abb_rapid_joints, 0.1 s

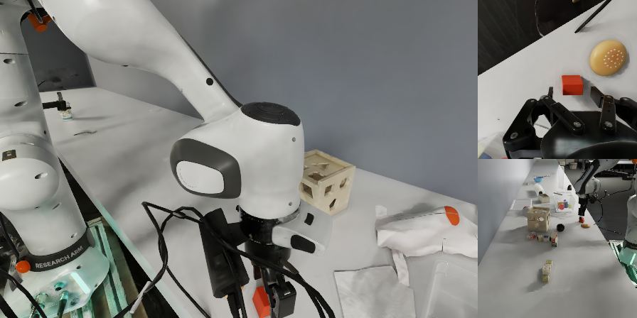R joints 5 5 -56 -141 9 145 -39, 298 -379 41, 1 0 -100, 31 95 0, 72. Camera 109 -574 460, 51 73 -46, 81 -59 -4
MoveAbsJ [5.0,5.3,-56.3,-140.8,8.9,144.7,-39.3], vmax, fine, tool0;
g_MoveTo 72.0;

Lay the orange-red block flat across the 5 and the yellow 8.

MoveAbsJ [4.7,7.6,-55.4,-140.9,11.6,145.8,-41.1], vmax, fine, tool0;
g_MoveTo 71.4;
